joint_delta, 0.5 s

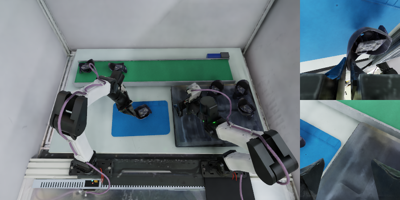R joints 27 71 20 32 -7 -2, 307 -130 109, 78 53 -33, 56 -83 0, 84. L joints -19 103 65 -47 26 -44, 261 116 70, -4 -45 -89, 42 -82 40, 5. Camera -173 9 950, 50 2 -86, 1 -100 -2

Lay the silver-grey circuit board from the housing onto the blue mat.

R469617569550206401501 L495536486520523526495
